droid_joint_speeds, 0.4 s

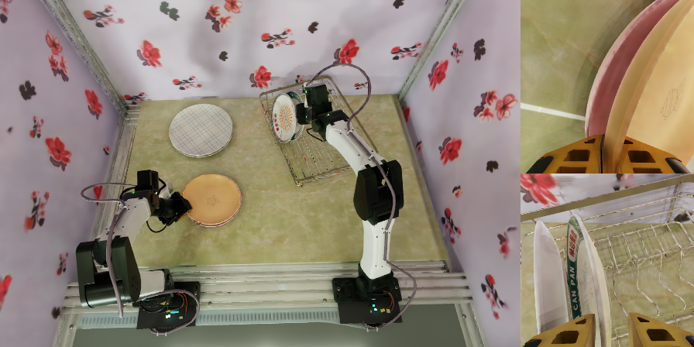R joints 17 121 104 -24 8 10, 566 -153 171, 75 9 -66, 8 -100 -5, 19. L joints 5 80 40 -37 26 -29, 255 256 49, 25 -42 -88, 47 -74 48, 6. Camera -109 6 982, 47 0 -88, -2 -100 -2

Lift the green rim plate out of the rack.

[0.00, 0.00, 0.00, -0.01, -0.01, -0.01, 0.79, -0.01, 0.00, 0.00, 0.00, 0.00, -0.01, 1.00]
